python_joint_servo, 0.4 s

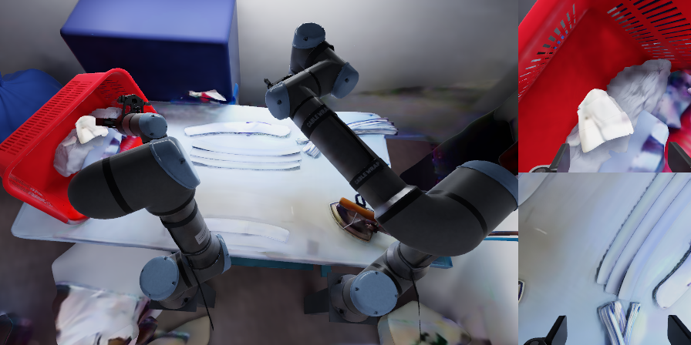R joints -51 -100 -79 -92 90 -86, 521 -60 329, 0 -1 -100, 82 57 -1, 87. L joints -61 -104 -126 13 120 30, 526 608 222, 36 77 -52, 41 -63 -66, 87. Camera -90 32 1072, 47 1 -88, 6 -100 2
right.servo_j([-0.894, -1.742, -1.375, -1.603, 1.569, -1.506])
right.gripper.move(0.087)
left.servo_j([-1.058, -1.817, -2.191, 0.225, 2.089, 0.517])
left.gripper.move(0.087)

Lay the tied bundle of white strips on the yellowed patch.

right.servo_j([-0.920, -1.764, -1.373, -1.584, 1.569, -1.520])
left.servo_j([-1.057, -1.817, -2.191, 0.227, 2.089, 0.518])
